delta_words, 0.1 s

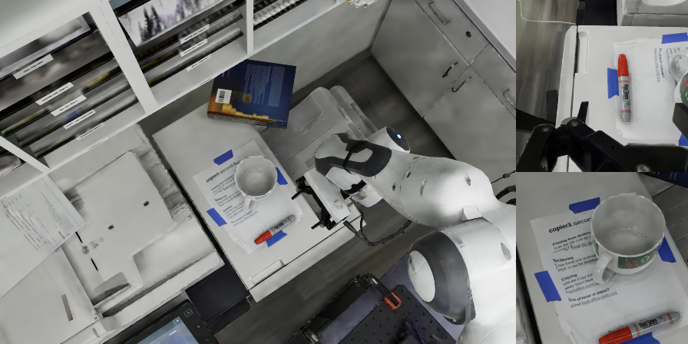R 124 1257 219, -53 77 -34, -54 0 84, 88. Camera 1391, 0 97 25, 100 0 0

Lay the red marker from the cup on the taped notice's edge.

R left 2 down 1 away 3 tipaway 0
